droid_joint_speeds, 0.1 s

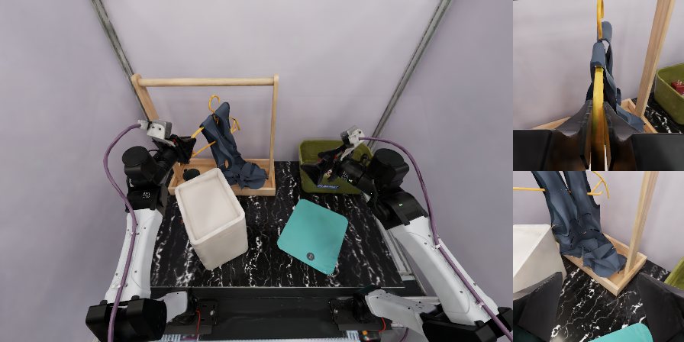R joints 19 67 80 -14 -21 0, 327 -120 447, 76 66 0, 65 -76 -1, 81. L joints 7 71 78 6 29 -6, 401 269 475, 90 -38 19, -39 -92 -1, 11. Camera -115 55 869, 69 0 -73, -1 -100 -1

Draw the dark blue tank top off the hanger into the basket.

[0.00, 0.00, 0.00, 0.00, 0.00, 0.00, 0.05, 0.40, 0.54, 0.31, 0.67, 1.05, -0.61, 1.00]
